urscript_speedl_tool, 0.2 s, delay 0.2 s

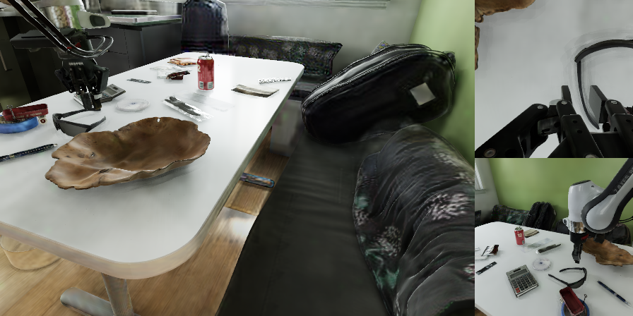R -359 252 672, 10 99 -5, -97 11 22, 26. Camera 328, 2 51 86, 100 -4 0

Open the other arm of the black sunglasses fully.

speedl(in_tool([0.002, -0.002, 0.029, 0.04, 0.00, -0.04]), a=5)
rq_move(179)
